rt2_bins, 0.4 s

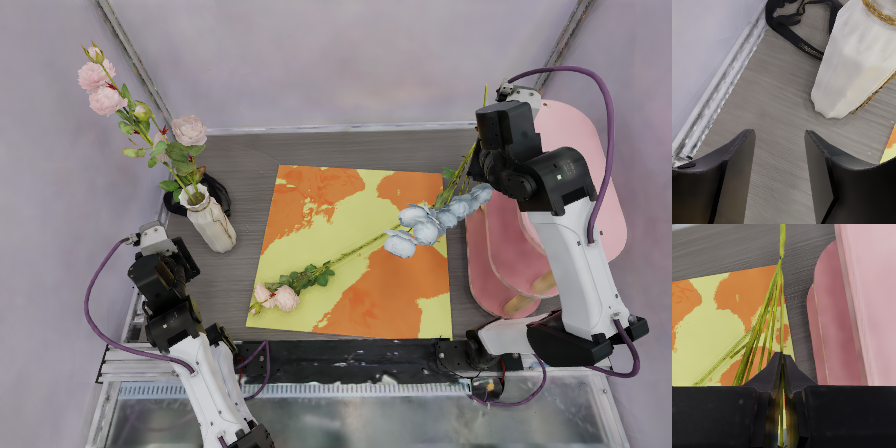R 291 -256 391, 80 -20 -57, -26 -97 -2, 1. L 196 404 187, 84 38 -39, 41 -91 -1, 40. Camera -156 13 955, 49 2 -87, -1 -100 -3

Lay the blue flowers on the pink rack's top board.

0 139 102 153 127 120 140 255 128 128 127 129 129 128 136
